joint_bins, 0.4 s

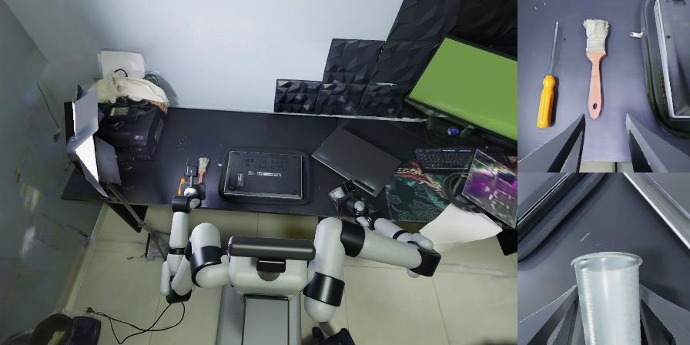R joints -14 83 -46 -105 55 -6 -11, 424 -323 42, 67 39 -63, 50 -87 0, 59. L joints 27 30 28 -145 39 71 3, 406 314 97, 70 0 -72, 1 -100 0, 40. Camera -170 23 1191, 52 2 -85, 6 -100 1

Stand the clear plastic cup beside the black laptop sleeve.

130 124 128 132 125 127 129 163 128 128 128 128 128 128 128 115
